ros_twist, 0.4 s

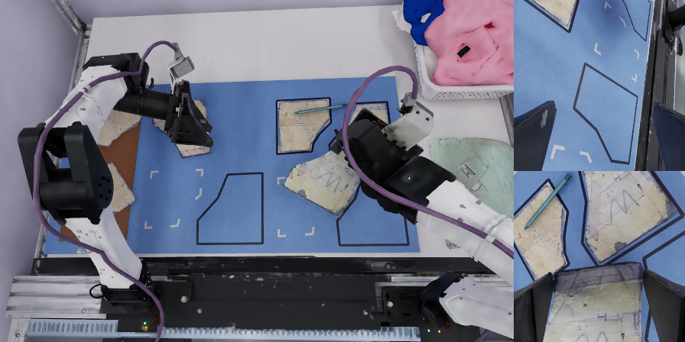R 302 -156 141, 74 -16 -66, -47 -82 -33, 82. L 344 171 135, -6 -93 -35, -68 -22 70, 88. Camera 4 6 849, 33 7 -94, 3 -100 -7

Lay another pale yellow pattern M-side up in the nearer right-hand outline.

right_twist: {linear: {x: -0.010, y: -0.032, z: -0.036}, angular: {x: -0.11, y: 0.29, z: 0.35}}
right_gripper: {position: 0.071}
left_twist: {linear: {x: 0.023, y: 0.136, z: -0.022}, angular: {x: 0.27, y: -0.13, z: 0.38}}
left_gripper: {position: 0.089}
